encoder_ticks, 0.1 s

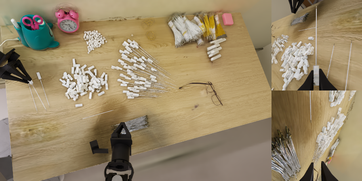R joints -25 -63 64 103 51 -1 4, 542 -208 68, 67 54 -51, 20 52 83, 11. L joints -20 32 -7 -110 -17 -26 50, 391 128 79, 30 -87 -38, -80 -1 -60, 8. Camera 407 -173 776, 35 5 -94, 72 -65 24
1764,1328,2781,3216,2623,2034,2094,11,1816,2408,1968,797,1860,1755,2622,8

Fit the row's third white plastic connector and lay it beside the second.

1764,1328,2781,3216,2623,2034,2094,14,1777,2425,2008,783,1813,1706,2674,0
